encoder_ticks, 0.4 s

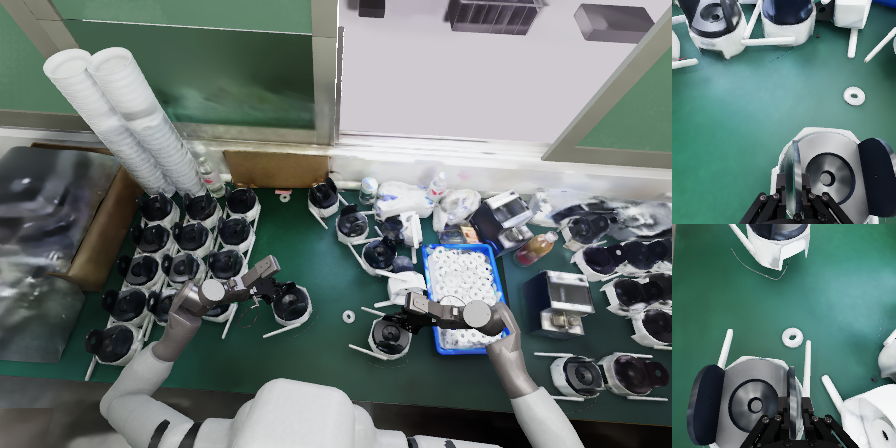R joints -24 81 18 -116 37 19 64, 325 -229 169, 11 67 -74, 99 -17 0, 12. L joints -16 49 15 -126 -19 65 -51, 392 124 169, 34 -60 -73, -86 -50 0, 12. Camera 79 -39 1172, 48 1 -88, 6 -100 2
1774,2975,2249,733,2474,2268,2779,12,1862,2604,2223,619,1833,2792,1471,12

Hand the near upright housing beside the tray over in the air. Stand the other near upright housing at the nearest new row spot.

1753,2877,2297,619,2460,2433,2687,0,1700,2605,2365,727,1234,2824,2213,0
